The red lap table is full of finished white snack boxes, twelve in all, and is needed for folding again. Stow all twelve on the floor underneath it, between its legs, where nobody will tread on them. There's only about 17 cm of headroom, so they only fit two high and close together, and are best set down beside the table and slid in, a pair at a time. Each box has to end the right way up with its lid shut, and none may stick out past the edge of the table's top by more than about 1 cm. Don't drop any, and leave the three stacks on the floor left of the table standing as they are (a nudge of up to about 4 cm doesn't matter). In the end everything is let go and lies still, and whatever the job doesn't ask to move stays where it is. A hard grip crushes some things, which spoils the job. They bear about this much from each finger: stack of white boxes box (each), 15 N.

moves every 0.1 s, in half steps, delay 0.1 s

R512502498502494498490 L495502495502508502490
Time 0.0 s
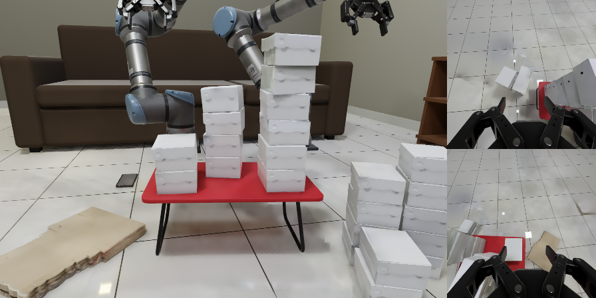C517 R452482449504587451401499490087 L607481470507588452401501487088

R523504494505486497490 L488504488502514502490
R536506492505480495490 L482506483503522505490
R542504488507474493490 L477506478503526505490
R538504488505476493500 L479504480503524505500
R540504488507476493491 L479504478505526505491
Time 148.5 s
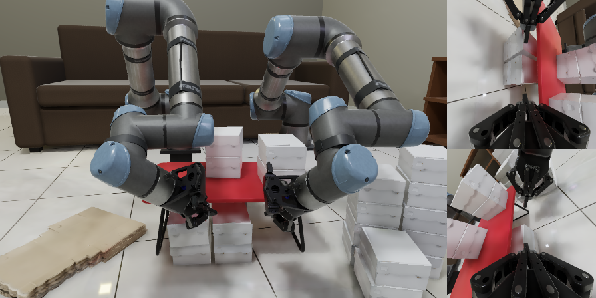C517 R497593416560561552505561421000 L532595419466566567495428569001

R525472508502496502500 L538470504496498501500
R527470508 L540468504
R527470508 L540468504496498501500
R527470508500498502500 L541466507
R527468508499498504500 L541466507496498501500
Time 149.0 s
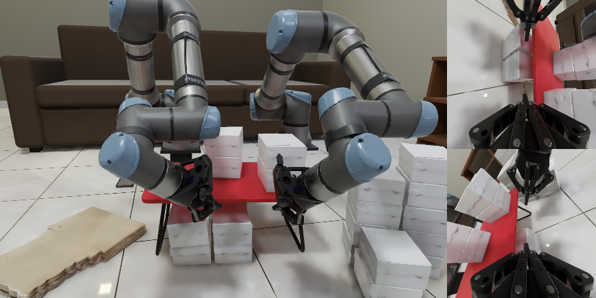C517 R501589417559562553506562421000 L537591419465567566495429570001

R523474506 L534470505
R523476508 L533470507496496501500
R523476510 L533470507
R525474510500498502500 L535470510496496501500
R526472512 L539468508
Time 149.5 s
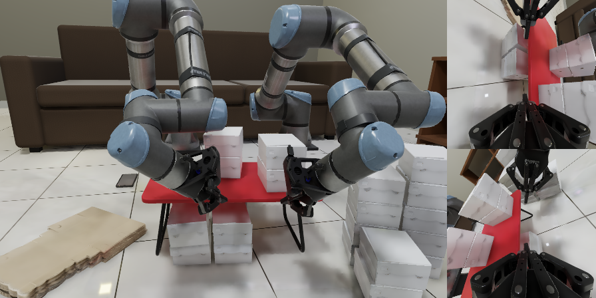C517 R504585418557563553506561421000 L542587421464568564495430571001

R528472513500496502500 L539468510496498501500
R528470513 L541466511496498501500
R528470513 L541466511496498501500
R522476512 L533472509
R522476512502498502500 L533472511496498501500
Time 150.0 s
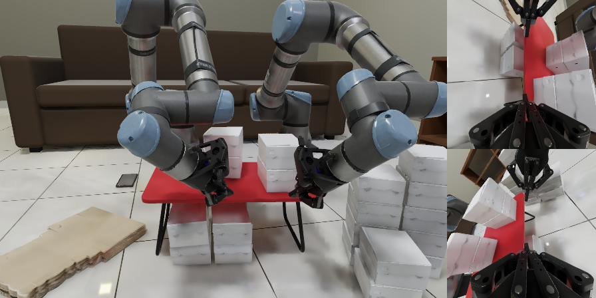C517 R508581420556563553506561421000 L548583422463569563495431572001

R524476514 L532472513
R526476514 L534470514496498501500
R526474516502498502500 L536468516496496501500
R528472517 L536466516494496501500
R528472517500496502500 L538466516494496501500
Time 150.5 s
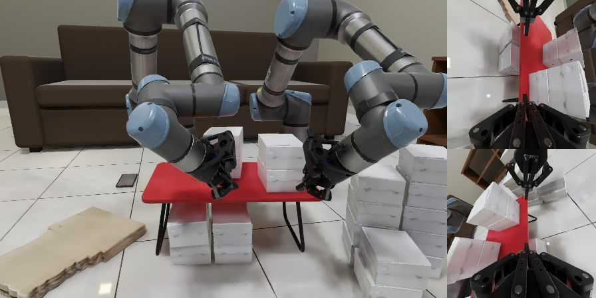C517 R511577422555564554506561421000 L553579424462569561494432573001

R528472517 L538466516494498501500
R524478514 L530472513
R522478516500498502500 L530472515
R524478516 L530472517496498501500
R523476518501498504500 L531470519
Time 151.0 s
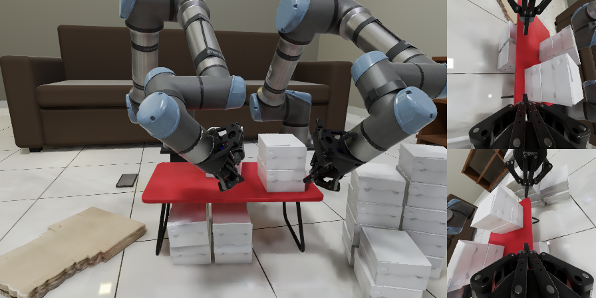C517 R515573424554564555507561421000 L558575426461571559494434575001

R525476518 L533468521496496501500
R527474519 L535468522
R527474521502498502500 L535468524
R527474521500496502500 L535466524496496501500
R522480518 L529472519
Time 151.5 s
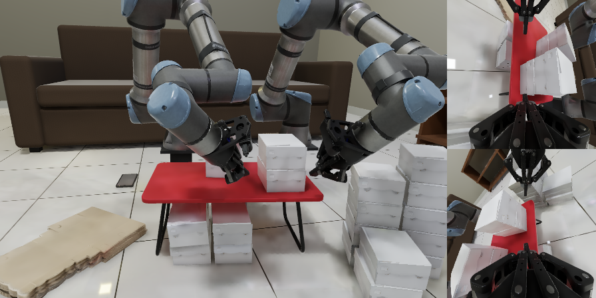C517 R518569426552565555507562421000 L562571429460571557493435576001

R523480518 L529472519
R523480518 L529472521496498501500
R523478518502498502500 L531470521
R525476518 L533468523496498501500
R527474521501498504500 L533468523
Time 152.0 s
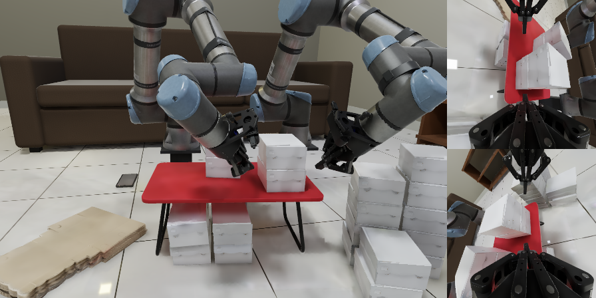C517 R521566429551565556508561421000 L566567432459572556493437577001

R527474521 L532468525496496501500
R523478518 L527474521
R516486513 L520480515
R511492510 L513486510
R505496505 L507492505
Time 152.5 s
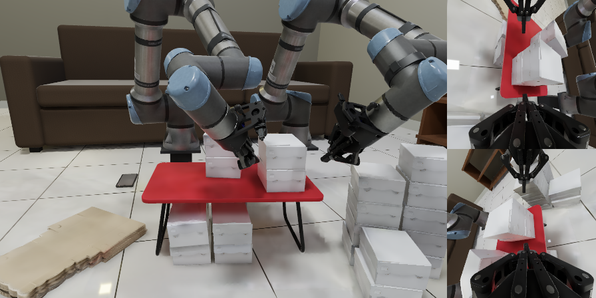C517 R524563431550566556507562422000 L571563435457573554493438578001

R503498505 L504494503
L502496502
hold
hold
hold
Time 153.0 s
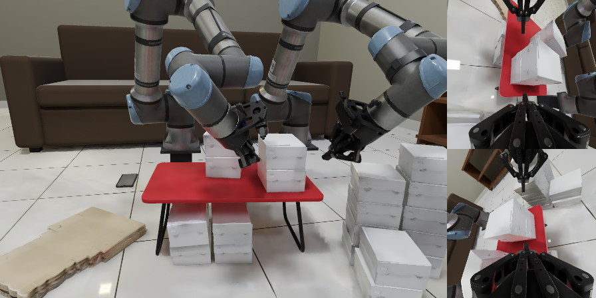C517 R525562432550566557507562422000 L571562436457573553492438578001

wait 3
R501506508 L497508508
R499514518 L495514517
R500520528 L494522527
R501524535 L493524533
R500524538 L492526537
R500526540 L492526539500502500500
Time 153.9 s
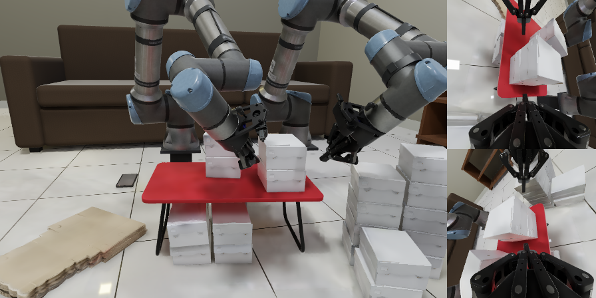C517 R525564435549566557507562422000 L570564439457573554492438578001

R500526540 L492526539
R500524536 L492524537
R500524536 L492524537
R500524536 L492524537
R502526539 L492526537
